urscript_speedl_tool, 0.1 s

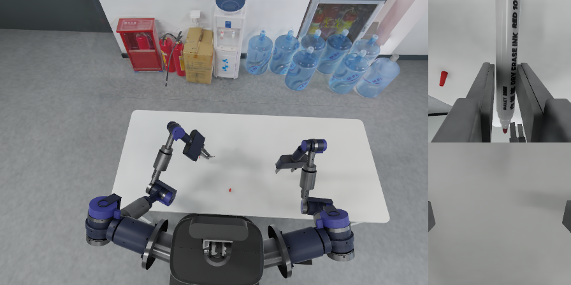R 417 1325 496, -7 100 -4, 99 8 10, 90. L -41 1291 576, 57 81 -18, 31 0 95, 14. Camera 1405, 0 89 46, 100 0 0

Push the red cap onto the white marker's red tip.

speedl(in_tool([0.056, -0.461, 0.074, 0.12, -0.39, -0.77]), a=5) # right
rq_move(1) # right
speedl(in_tool([0.000, 0.000, 0.000, 0.00, 0.00, 0.00]), a=5) # left
rq_move(255) # left
